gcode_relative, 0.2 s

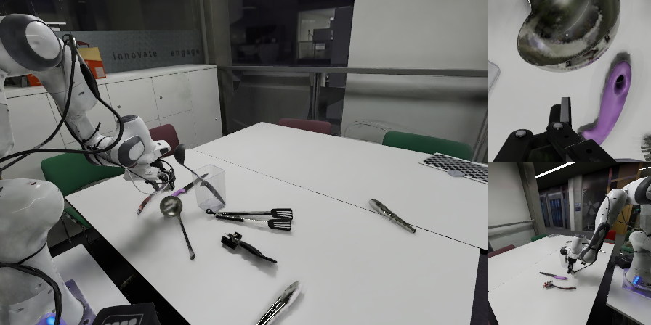R 489 259 102, 29 9 -95, -52 85 -7, 65. Camera 33 -653 643, 65 63 -42, 68 -73 -5

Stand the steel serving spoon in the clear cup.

G91 G1 X-6.2 Y-15.2 Z1.9 A-0.9 B0.9 C3.8 S64.6
